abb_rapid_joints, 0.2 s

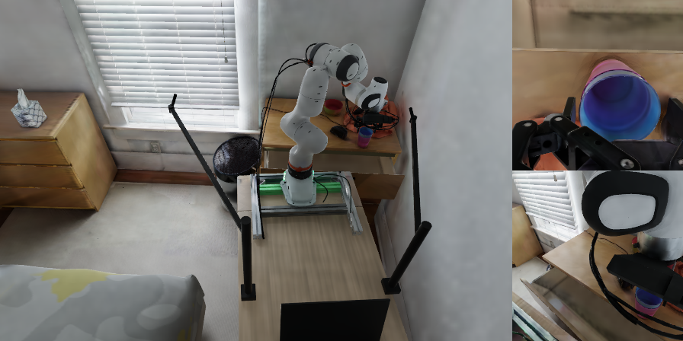R joints -55 10 0 -138 5 150 -53, 295 -416 98, 5 -2 -100, 11 99 -2, 89. Camera -1206 252 1310, 71 -2 -71, -3 -100 0
MoveAbsJ [-55.2,9.7,0.5,-138.0,5.0,150.5,-53.3], vmax, fine, tool0;
g_MoveTo 88.5;

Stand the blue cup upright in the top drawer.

MoveAbsJ [-55.2,11.2,0.7,-137.0,5.4,150.5,-53.8], vmax, fine, tool0;
g_MoveTo 88.4;
